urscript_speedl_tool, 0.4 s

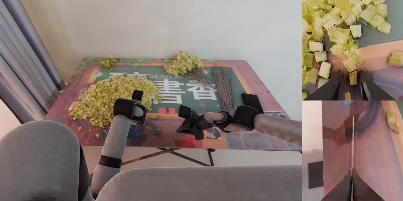R 121 541 340, -70 71 10, 14 0 99, 1. L -65 573 434, 8 86 51, 98 2 -19, 26. Base. Camera 586, 0 72 69, 100 0 0

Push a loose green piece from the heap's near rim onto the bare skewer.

speedl(in_tool([0.004, 0.007, -0.005, -0.01, 0.01, -0.01]), a=5) # right
rq_move(255) # right
speedl(in_tool([-0.002, 0.007, -0.001, -0.02, 0.00, 0.00]), a=5) # left
rq_move(222) # left
set_base([0.000, 0.000, 0.000])
